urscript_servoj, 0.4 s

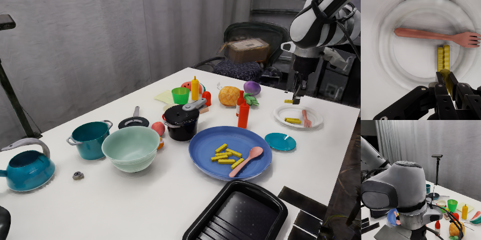R joints -7 19 -22 -126 12 143 -63, 483 -272 90, 0 0 -100, -43 90 0, 11. Camera 295 572 492, 57 -63 -53, -76 -65 -4
servoj([-0.1155, 0.3314, -0.3908, -2.1979, 0.2170, 2.5036, -1.0971])
rq_move(222)

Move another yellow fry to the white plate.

servoj([-0.1877, 0.4305, -0.3634, -2.1564, 0.2785, 2.5519, -1.2538])
rq_move(255)
